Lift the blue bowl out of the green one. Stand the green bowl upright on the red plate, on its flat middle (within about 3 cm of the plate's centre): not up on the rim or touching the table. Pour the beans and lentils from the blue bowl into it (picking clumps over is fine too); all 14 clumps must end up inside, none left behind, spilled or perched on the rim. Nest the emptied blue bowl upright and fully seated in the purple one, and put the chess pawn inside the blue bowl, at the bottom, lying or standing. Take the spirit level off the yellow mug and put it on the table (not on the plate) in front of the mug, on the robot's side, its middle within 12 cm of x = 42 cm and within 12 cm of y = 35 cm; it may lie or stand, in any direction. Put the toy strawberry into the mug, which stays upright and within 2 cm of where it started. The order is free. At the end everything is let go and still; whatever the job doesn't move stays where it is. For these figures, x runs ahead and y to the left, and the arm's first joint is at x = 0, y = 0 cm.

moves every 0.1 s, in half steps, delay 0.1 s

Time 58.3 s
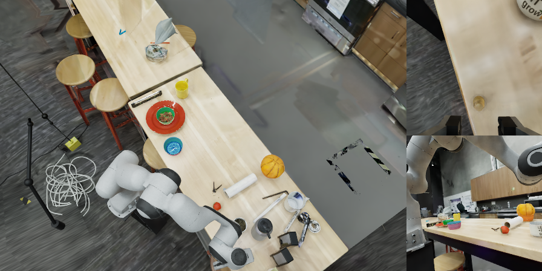C563 R538911276499600500597501525033e457795334

R502526500
R502518500
R502518500
R500516500
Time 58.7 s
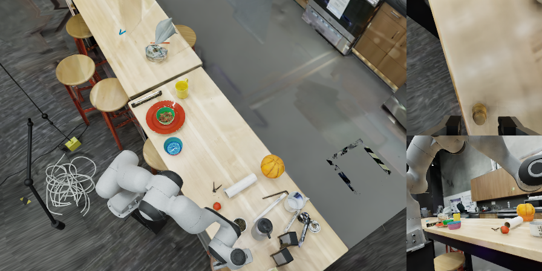C563 R538916276499600500597501525033e458798333

R500514500
R500512500
R502514500
R502516498
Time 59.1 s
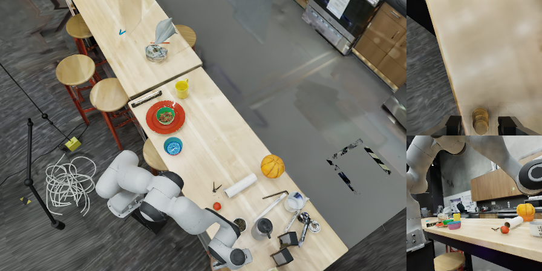C563 R537919276499600500597501525033e459799332

R502510498
hold
hold
hold
